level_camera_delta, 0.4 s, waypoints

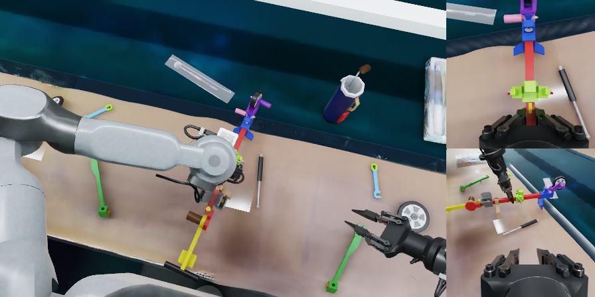R 296 886 105, -65 61 46, 58 0 81, 32. L 12 990 250, 11 97 23, 92 -1 -40, 14. Camera 1060, 0 96 29, 100 0 0

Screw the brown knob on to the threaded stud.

R500500500500500500499 L498503500501501501486
